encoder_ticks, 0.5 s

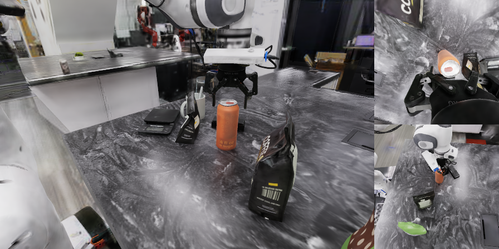R joints -9 -4 1 -116 1 113 -34, 535 -71 142, 0 1 -100, -42 91 1, 88. Camera 21 -360 377, 66 60 -45, 66 -75 -3
1942,2007,2065,734,2058,3330,1660,88

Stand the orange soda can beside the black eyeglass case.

1943,2003,2066,700,2057,3361,1663,44
